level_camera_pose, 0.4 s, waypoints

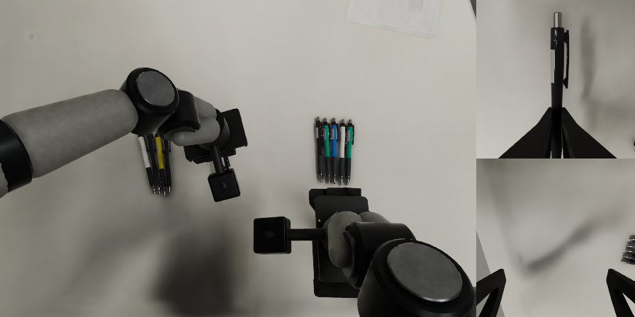R 129 507 48, 1 100 -2, 2 2 100, 89. L -28 593 230, 15 99 7, -96 16 -22, 8. Camera 651, 0 94 34, 100 0 0
R532627262501600498502502600089 L493648308515599507404516478008

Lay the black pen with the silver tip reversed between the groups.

R532627261 L497652305517598503402518493000
